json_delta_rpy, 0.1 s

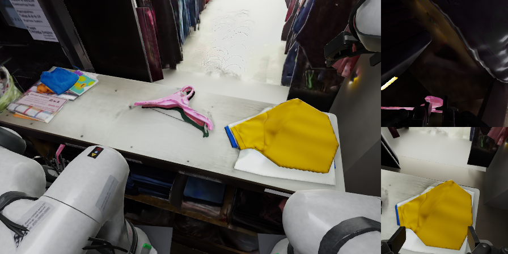R 353 -303 948, 49 -3 -87, -1 -100 3, 90. L 414 749 359, 83 56 1, -42 61 68, 20. Camera -111 15 1259, 64 8 -77, 8 -100 -4

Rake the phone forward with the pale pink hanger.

{"left": {"position": {"x": 9.1, "y": 3.3, "z": 1.8}, "rotation": {"roll": 0.8, "pitch": 0.1, "yaw": 1.3}, "grip": 0.00}}
